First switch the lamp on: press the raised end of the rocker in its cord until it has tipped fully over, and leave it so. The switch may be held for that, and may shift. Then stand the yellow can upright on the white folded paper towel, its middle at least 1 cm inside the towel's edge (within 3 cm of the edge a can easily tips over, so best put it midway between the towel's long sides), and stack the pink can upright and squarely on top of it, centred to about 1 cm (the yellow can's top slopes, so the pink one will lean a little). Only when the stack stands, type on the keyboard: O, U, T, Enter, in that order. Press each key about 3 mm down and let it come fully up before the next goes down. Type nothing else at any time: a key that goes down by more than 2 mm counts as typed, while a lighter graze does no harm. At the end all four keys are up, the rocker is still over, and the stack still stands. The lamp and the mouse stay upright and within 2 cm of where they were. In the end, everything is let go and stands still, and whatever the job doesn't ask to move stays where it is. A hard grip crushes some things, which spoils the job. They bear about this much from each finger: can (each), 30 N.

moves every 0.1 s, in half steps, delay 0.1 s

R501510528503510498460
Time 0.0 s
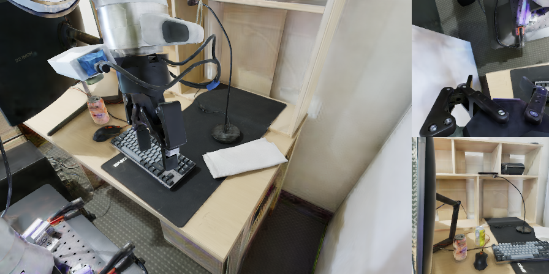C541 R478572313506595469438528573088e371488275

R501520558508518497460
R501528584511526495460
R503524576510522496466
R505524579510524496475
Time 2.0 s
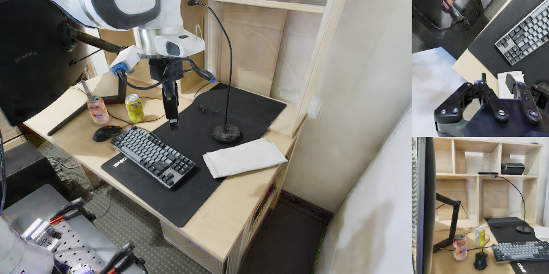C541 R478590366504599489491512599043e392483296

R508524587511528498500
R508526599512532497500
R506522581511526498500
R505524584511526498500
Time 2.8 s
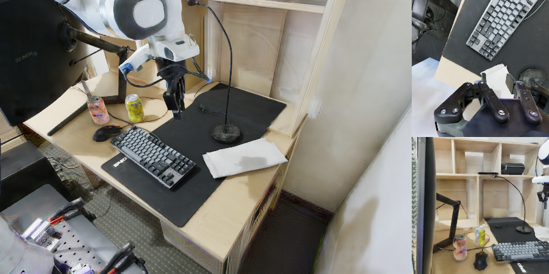C541 R478598389507600497517501599043e401484308

R507526590512528497500
R508528599512532497500
R506524581511526498500
R507526583511526498500
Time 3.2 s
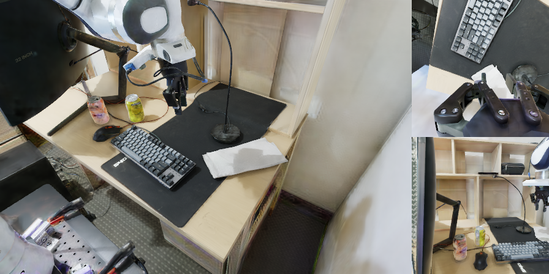C541 R478601400509600501528496596043e405486313

R509526586510528496500
R508528596511530495500
R509524579508524495500
R510526581508524495500
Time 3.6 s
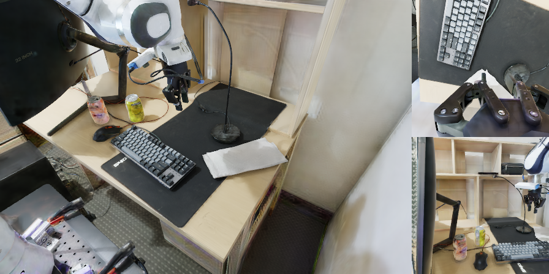C541 R478605411511599505540491591043e409489319

R514528586508526495500
R513528596510530494500
R512524580508524495500
R512526582508524495500
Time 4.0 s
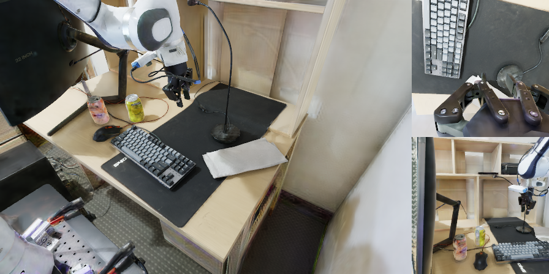C541 R478608423513599508551486585043e413492325

R514528586508528495500
R516530596510530494500
R516526578508524495500
R518528581510526494500
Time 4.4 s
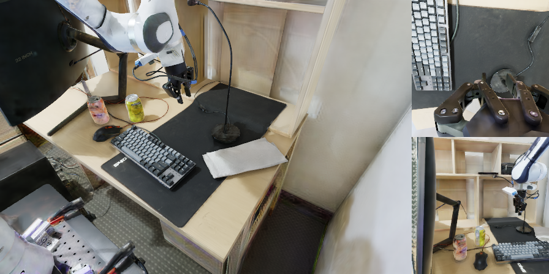C541 R478612434516598511561481577043e416496332

R520530584510528494500
R522532595511532491500
R517526577507524493500
R519530580509528492500
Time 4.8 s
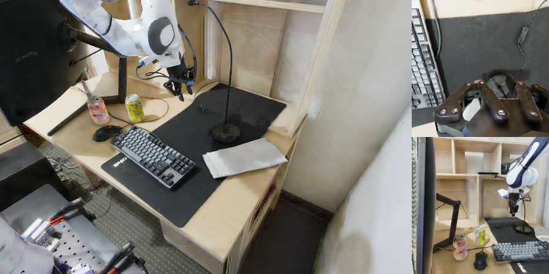C541 R479616445520597513570477568043e418502340

R523534585512532493500
R525534586514532492500
R529540591511528491500
R532546593509522492500
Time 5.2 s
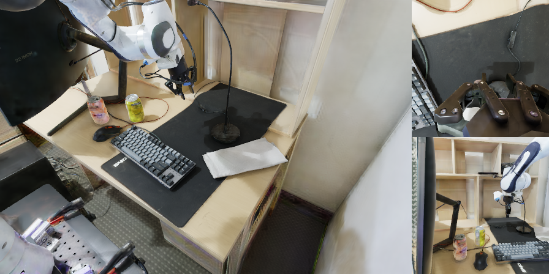C541 R480621456524596515579471555043e419510349

R535546594507518493500
R531534572506514494500
R533534560502508496500
R533530548501506497500
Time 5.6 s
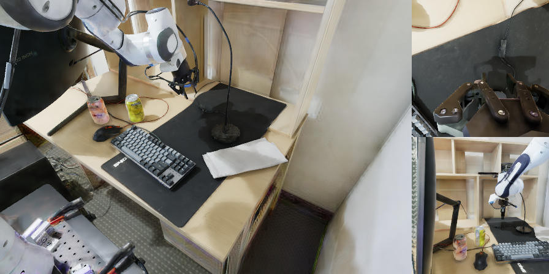C541 R482626465526595517581469550043e420517355

R531528542
R528526537
R524522530
R520518525
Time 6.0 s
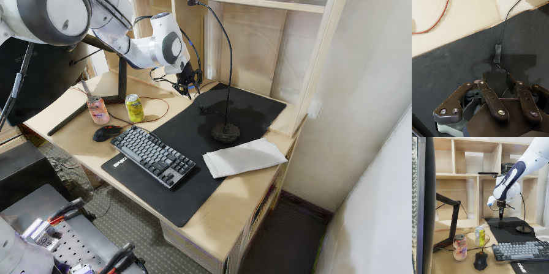C541 R486630471528595517581467549043e422524359

R518516522
R516514518
R515514517
R515514517
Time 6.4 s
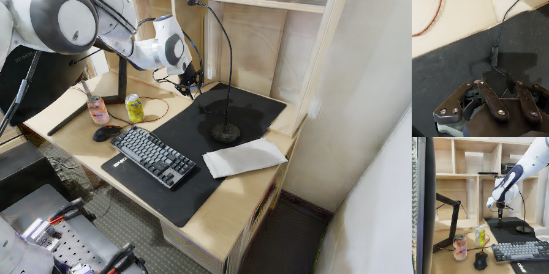C541 R487632473528594517581467549043e422528361

R513512513
R510510508
R508506505
R506504501
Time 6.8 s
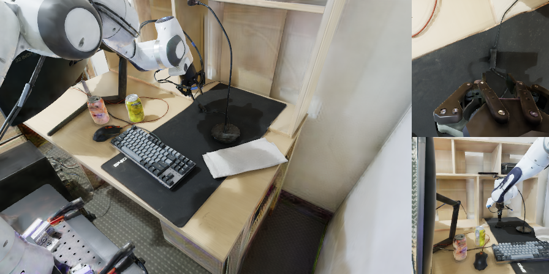C541 R488633475528594517581467549043e423530362

R504502500
R504502500
hold
hold
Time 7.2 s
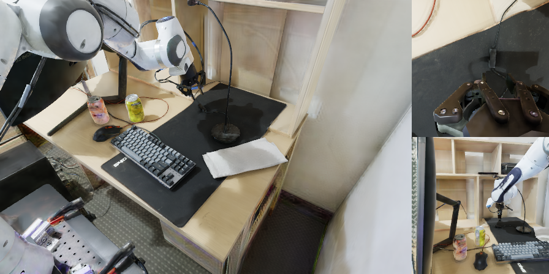C541 R489633475528595516581468548043e423531363

hold
hold
hold
hold
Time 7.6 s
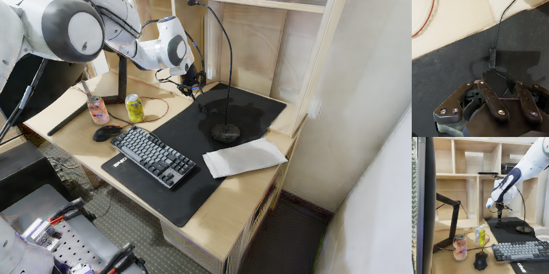C541 R489634475528595516582468548043e424533363

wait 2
R504522502500498500500
R511546507500496500500
R517566513500494500500
R521572518502494499500
R520560521503494498500
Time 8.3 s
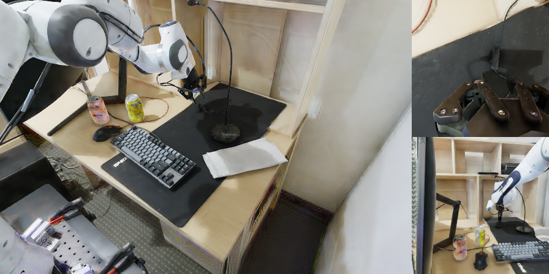C541 R490642474527595514581470550043e425538364

R518548524503494498500
R515536524505496497500
R515528524506496499500
R512520519506498499500
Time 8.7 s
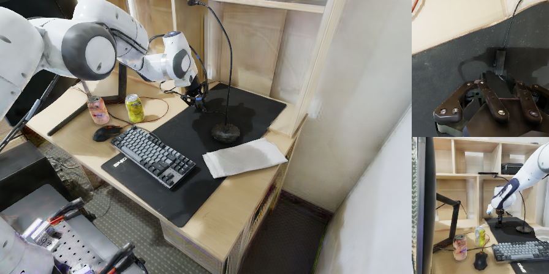C541 R492648476527595514580470551043e426543366

R511518517506498499500
R511516517
R510518515
R510518515
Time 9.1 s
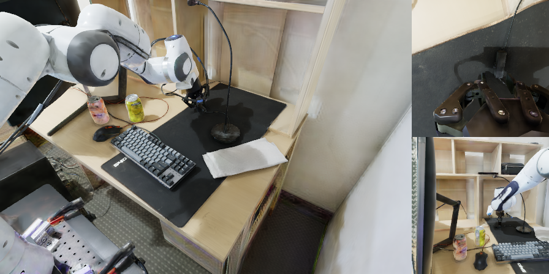C541 R493651476527595515580469551043e427547367

R510520515
R508514514
R506508513
R505504511
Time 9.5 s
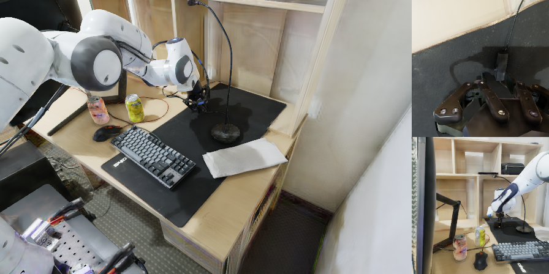C541 R494653477527595515580469551043e427549367

R505500511
R504500510
R503500508
R501502506
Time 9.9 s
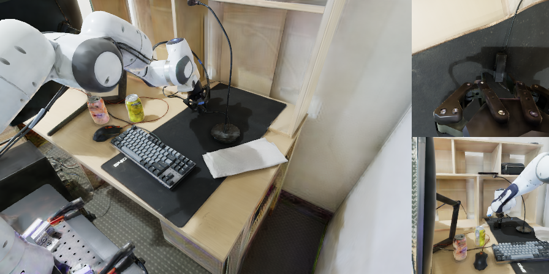C541 R494653478527595516580468551043e427550367

hold
hold
hold
R500504500
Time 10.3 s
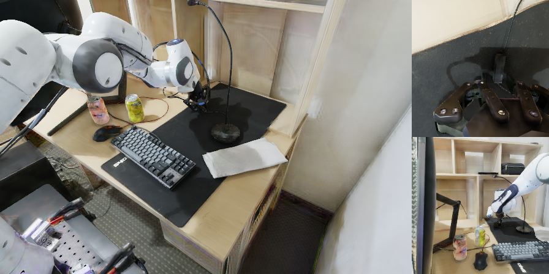C541 R494653478527595517580468551043e427551367

R501506502
R503510501
R504512502
R504514502
R505514504
R505514504
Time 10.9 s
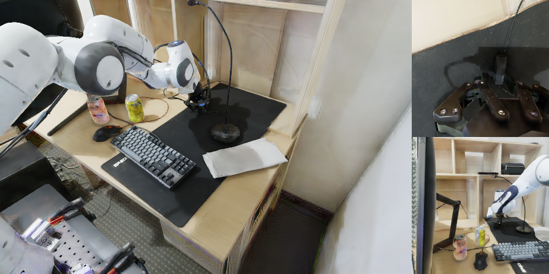C541 R495655479527595517580468551043e428552367

R504514502
R503518501
R502522499
R500500500500500500500
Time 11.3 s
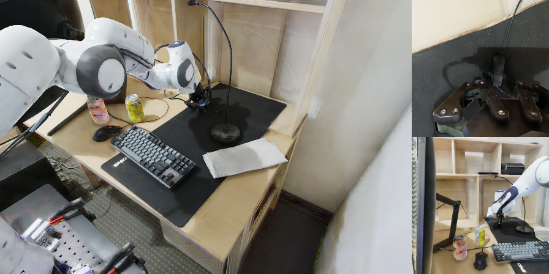C541 R496655480528594518580467551043e428553367

R500500500
hold
hold
R499500498500500500460
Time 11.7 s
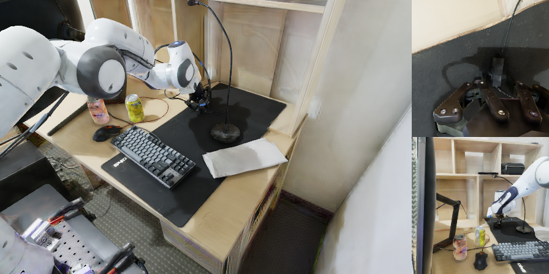C541 R496655480528594518579467551043e428554367

R499500498500500500460
R499500498500500500460
R499500498500500500470
R499500498500500500479
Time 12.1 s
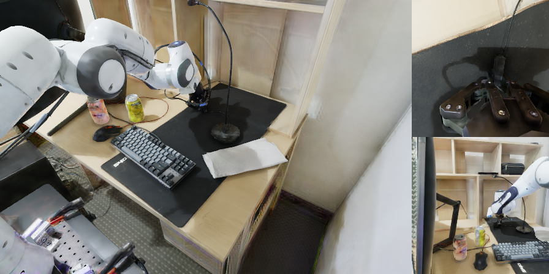C541 R496655480528594518579467551018e428554367

R499502498500500500482
R499502498500500500482
R499502498500500500482
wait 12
R499502498500500500520
